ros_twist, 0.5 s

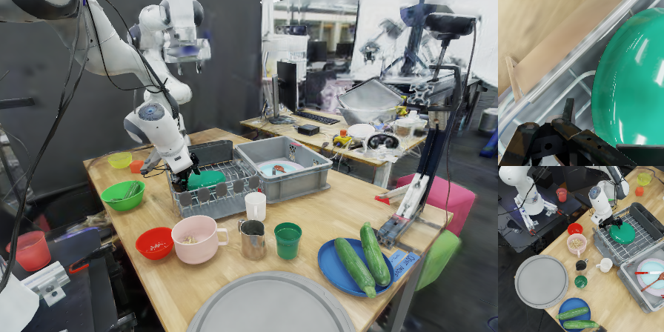R 513 267 92, 34 28 -90, 71 55 44, 89. Camera 241 -523 534, 50 75 -43, 82 -58 -5

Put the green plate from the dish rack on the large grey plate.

twist: {linear: {x: 0.020, y: 0.019, z: 0.003}, angular: {x: 0.22, y: -0.27, z: 0.00}}
gripper: {position: 0.088}
